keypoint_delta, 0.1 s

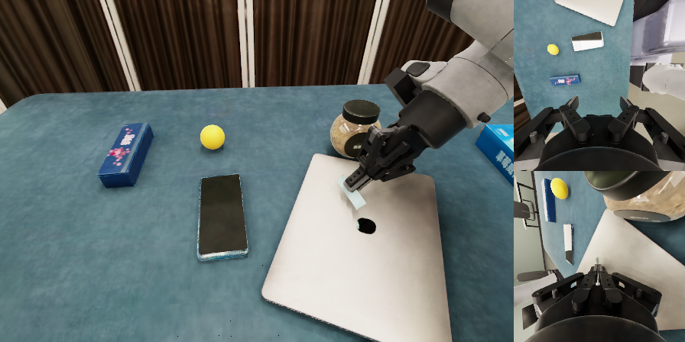R 150 307 313, -68 71 -19, 68 70 20, 2. L -261 42 234, -3 100 0, -5 0 -100, 85. Camera 352, -2 67 74, 100 3 0

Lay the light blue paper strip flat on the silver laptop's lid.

R500508500503503501497496499 L500500500
